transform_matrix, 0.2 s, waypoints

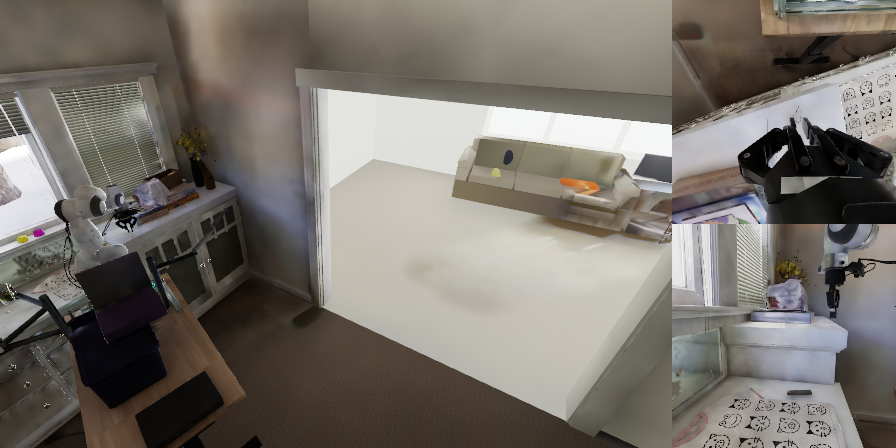R 378 -212 260, -2 0 -100, 4 100 0, 20. Camera -2008 -5 1477, 63 -58 -52, -68 -73 0
matrix: -0.999 0.045 -0.023 0.378 0.045 0.999 0.000 -0.212 0.023 -0.001 -1.000 0.260; gripper: 0.020

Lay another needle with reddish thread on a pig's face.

matrix: -0.999 0.045 -0.004 0.371 0.045 0.999 -0.005 -0.211 0.004 -0.005 -1.000 0.234
